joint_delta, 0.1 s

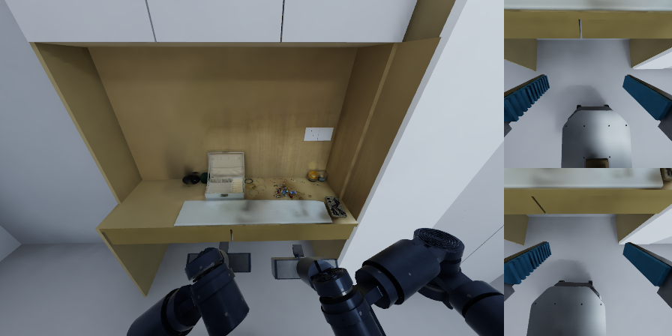R joints 166 -89 -8 114 41 -102 -69, 468 -136 148, 58 0 -82, 1 -100 0, 92. L joints -103 -120 163 -101 30 121 -58, 465 83 155, 50 0 -86, 0 -100 0, 92. Torso joints 556. Base. Camera 145 1 716, 85 0 -52, 0 -100 0

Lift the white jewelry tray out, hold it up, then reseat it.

L500500500500500500500499 B510502500
